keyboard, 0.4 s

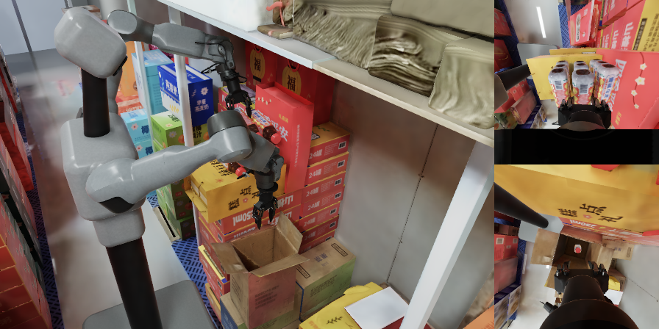R 64 951 1022, 0 100 0, 74 0 68, 62. L -16 651 1282, 27 92 -27, 86 -10 50, 56. Camera 1428, 0 55 83, 100 0 0

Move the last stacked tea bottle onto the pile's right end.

R> x1 L> d4 f22 w2 k1 j1 x18
